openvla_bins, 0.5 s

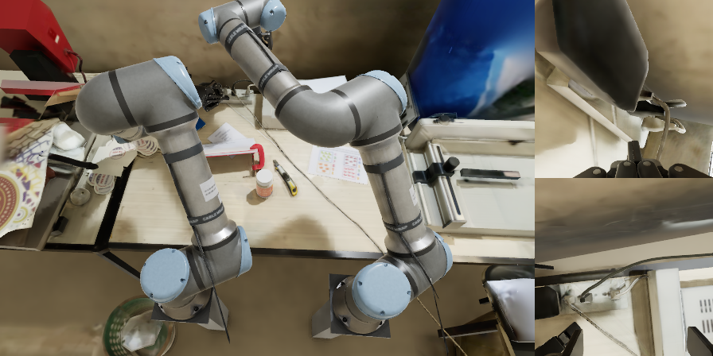R -57 -438 1094, 1 35 94, 99 13 -5, 88. L -165 -321 1226, 72 -12 68, 41 -72 -56, 0. Camera 948, 0 -51 -86

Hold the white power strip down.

92 152 181 121 130 128 255 128 128 128 128 128 128 1
